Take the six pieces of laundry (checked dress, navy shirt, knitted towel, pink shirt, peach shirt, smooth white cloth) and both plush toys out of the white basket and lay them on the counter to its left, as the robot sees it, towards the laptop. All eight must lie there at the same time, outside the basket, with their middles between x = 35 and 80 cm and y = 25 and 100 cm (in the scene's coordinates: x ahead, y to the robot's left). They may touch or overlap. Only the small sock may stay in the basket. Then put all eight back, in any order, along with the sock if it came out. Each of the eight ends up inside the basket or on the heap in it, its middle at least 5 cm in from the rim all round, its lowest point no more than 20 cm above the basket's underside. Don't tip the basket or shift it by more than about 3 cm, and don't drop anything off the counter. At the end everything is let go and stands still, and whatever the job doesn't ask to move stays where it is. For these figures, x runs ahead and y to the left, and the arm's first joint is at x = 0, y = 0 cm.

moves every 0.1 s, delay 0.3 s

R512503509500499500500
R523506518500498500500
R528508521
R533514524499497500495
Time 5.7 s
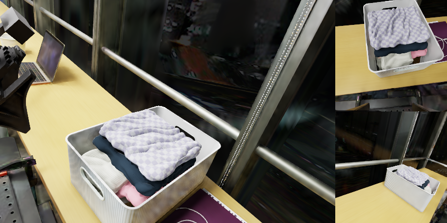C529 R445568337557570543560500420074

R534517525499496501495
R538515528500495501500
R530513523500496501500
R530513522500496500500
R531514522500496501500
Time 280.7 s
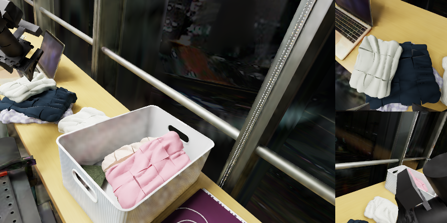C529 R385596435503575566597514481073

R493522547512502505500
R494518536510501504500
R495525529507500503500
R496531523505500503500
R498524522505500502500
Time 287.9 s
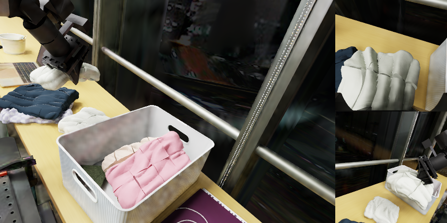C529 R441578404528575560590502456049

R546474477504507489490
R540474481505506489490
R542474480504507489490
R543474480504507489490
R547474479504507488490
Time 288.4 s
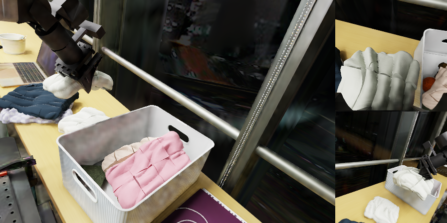C529 R455578396535575556586499449049

R542473483504506488490
R544474483504507488490
R546476484503507488490
R551477482503508488490
R546478486503507489490
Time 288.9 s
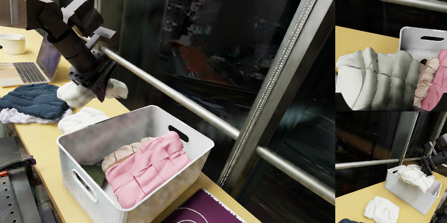C529 R466578387541575552582496443049

R548488485501507490490
R548498484499507492490
R551504482497508493490
R544502484498507494490
R539509484496506496490
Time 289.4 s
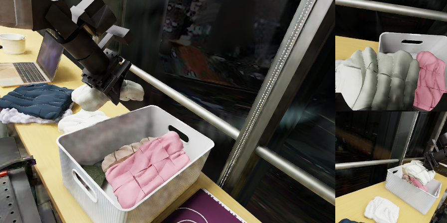C529 R479574381548572550577492437049

R533517485494505499490
R533525485493505501490
R524523485493505502490
R518530484493504503490
R513531486494503502490
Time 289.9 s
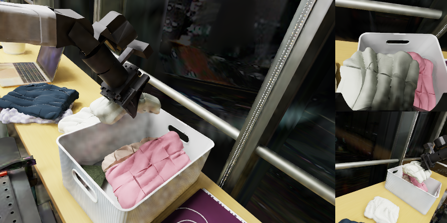C529 R492581377552572545573490432049

R513530491495503500490
R513531492495502500490
R514531494496502498490
R515528495497502497490
R514525495498502497490
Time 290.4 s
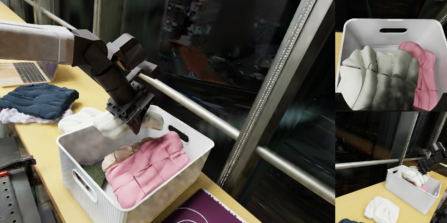C529 R493591374548579540572491431049

R515518497499502495490
R516513498500502494490
R515513498500501495490
R513510499500501495490
R512510500500501495490
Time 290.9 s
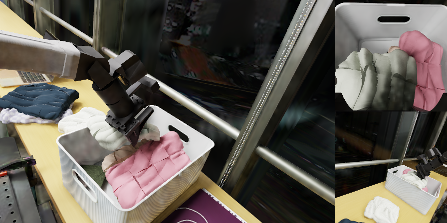C529 R494600372547580538571491431048

R511510500500501496490
R510506499499501496490
R510504500499500496490
R510504500499500496490
R510504500499500496490
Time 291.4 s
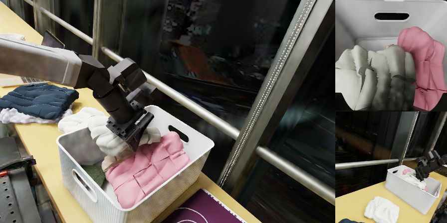C529 R494603372548580538571491430048

R510503500499500496490
R510504500499500496490
R509504500500501497490
R508504499
R506504498
R505502497
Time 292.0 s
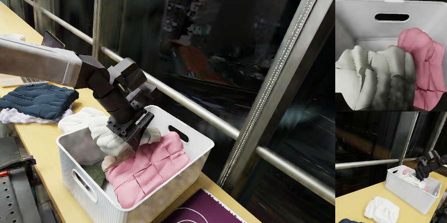C529 R495603373548579538571490431048

R504502497
R503501497
R502500497
R502499497
R501499497
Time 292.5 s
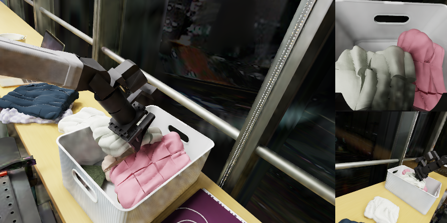C529 R496604373549578538571489431048

R501499498
R501499498
R501499498
R501499498
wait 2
R501499499500500500525
R500499499500500500525
R500499499500500500524
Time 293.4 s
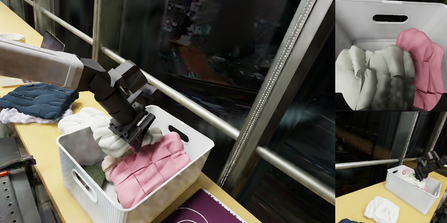C529 R497604373550578537571488430048

R498500502
R494500506
R494500506
R494500506
R494500506
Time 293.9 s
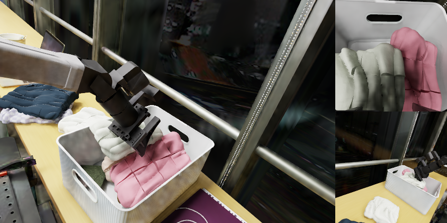C529 R498604371551578536569487429073

R489491500
R483481494
R475468488
R471448485
R465430492504499499500
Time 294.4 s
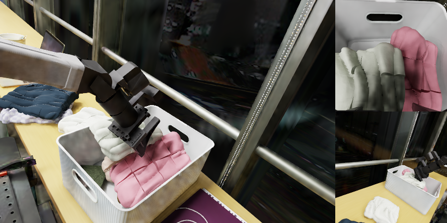C529 R497606370550579535569488429073

R457425498504499501500
R450441508504498504500
R445459513502497508500
R445470515501497509500
R457476508501498508500
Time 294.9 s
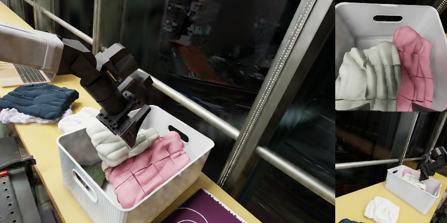C529 R487590368550578537570488430073

R459471508502498506500
R458465510503496504500
R453462514504495503500
R460463511504496502500
R456466512504495502500
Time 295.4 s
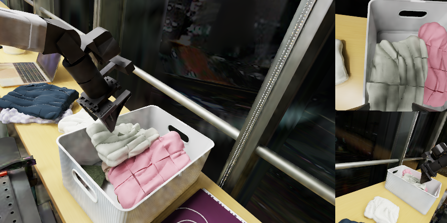C529 R473590375541583538575492435073

R455471511503494503500
R451474511502493504500
R459478505501495504500
R456479506501495505500
R454479506501495505500
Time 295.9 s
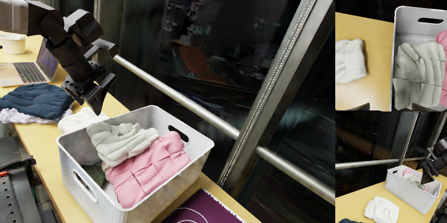C529 R460583383538582544581494442073

R450477508501494505500
R458476505501495504500
R458474505501495504500
R462473504502496503500
R465470504503496503500
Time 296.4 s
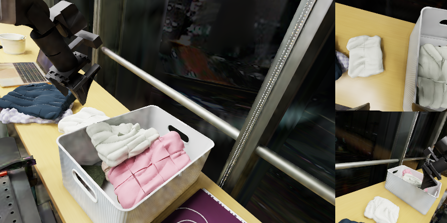C529 R446583391530584546587495450073

R470469504503497502500
R474468503504497502500
R477470501504498502500
R480475498503499502500
R481476497502499503500
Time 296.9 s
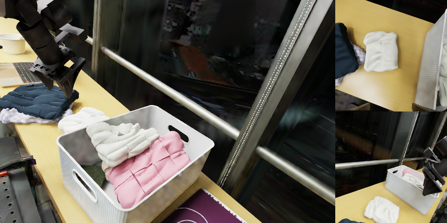C529 R435581395526585547590497457073

R482475498502499502500
R482475499503499502500
R483478499502499502500
R483481497501499503500
R486481496502500503500
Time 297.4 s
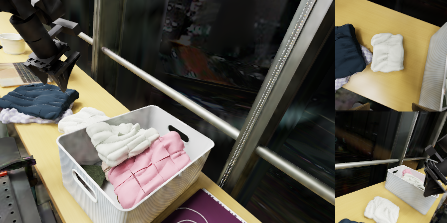C529 R431579397524584548591497459073

R489483495502501503500
R490485494
R491485494
R491485494
R491485494
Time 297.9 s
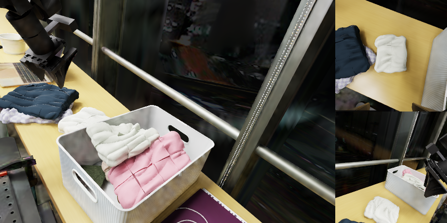C529 R429578398523584549592498460073

R492484495
R493484497
R495485498
R497489499
R499495500
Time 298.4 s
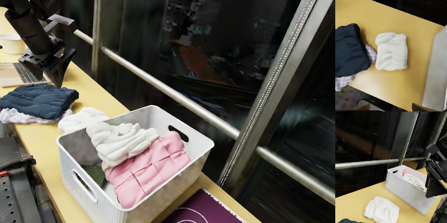C529 R428577397522585548591500459073

hold
R501504501
R501504501
R501504501
R501504501
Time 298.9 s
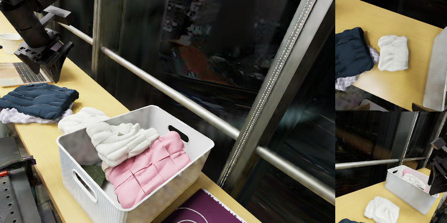C529 R427573396522584550591501459073

R501504501
R501504501
R501504501
R501504501
R501503501
R507515508
R514526515500500499500
R517531519
R521539525501500498500
R524543527502500498500
R528544529503501498500
R526537523503501498500
R527539522503501498500
R528538524504500497500
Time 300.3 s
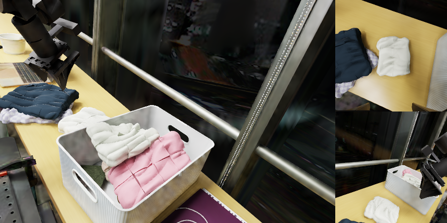C529 R430583404522583551591501459073

R530541527504500497500
R526537523503500497500
R527536523503500497500
R529530526505500496500
R533529532507500495500
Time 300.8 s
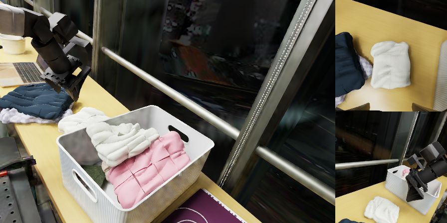C529 R437598410523583550590501457073

R529525526506500496500
R528530523505500496500
R528534522504500497500
R530537527505500496500
R526532521504500497500
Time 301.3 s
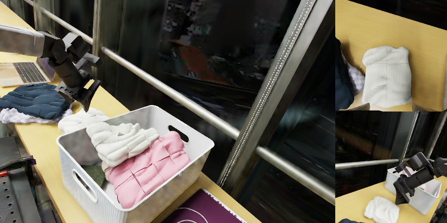C529 R443608418525582552590501456073

R522537515502499498500
R519540512
R518535511502499497500
R515539507501499498500
R513540505
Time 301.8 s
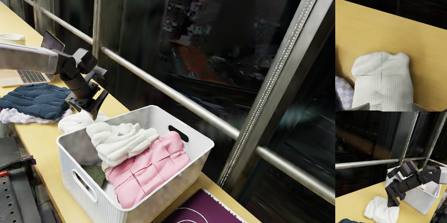C529 R449620425525580554590501456073

R514538506501500498500
R514537506
R513529504500500498460
R510523502500499498460
R510515501501499498460
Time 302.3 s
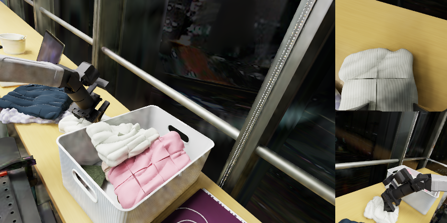C529 R450631426525581553590501456073

R507512501501499498463
R506513502501500499477
R507513501501500499482
R506513500500500499483
R505517498499501499487
